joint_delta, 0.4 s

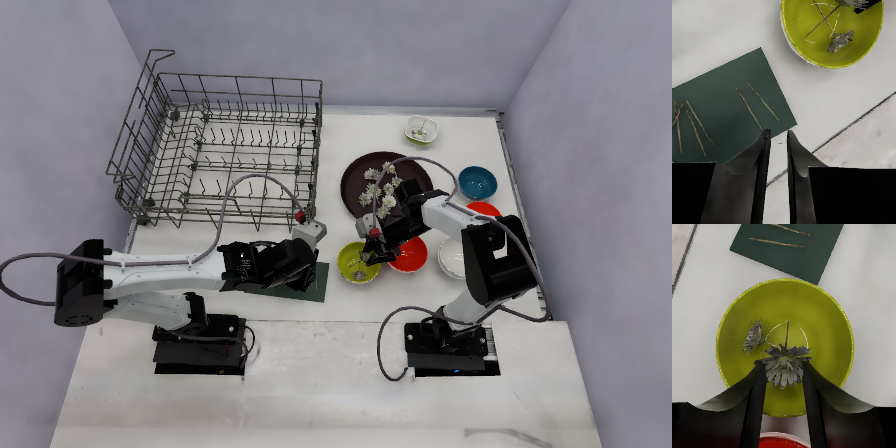R joints 20 91 48 -46 -55 -87, 188 -108 67, -28 77 -58, 94 33 -3, 30. L joints -72 68 41 -24 -18 -39, 121 31 107, 47 -48 -74, -50 -84 22, 13. Camera -199 -21 976, 47 0 -88, 4 -100 2

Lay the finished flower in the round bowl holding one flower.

R500492502503502504494 L500500500500500500501
